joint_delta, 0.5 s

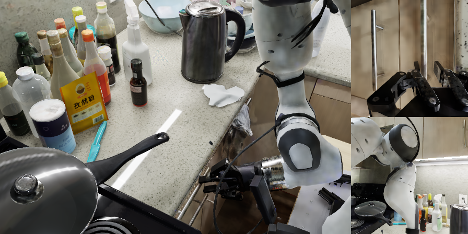R joints -22 45 -7 -157 133 97 -92, 363 -26 -77, 83 34 -44, 46 0 89, 33. Camera 166 477 669, 37 -64 -68, -86 -50 0

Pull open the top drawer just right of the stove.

R499536512531506474489499
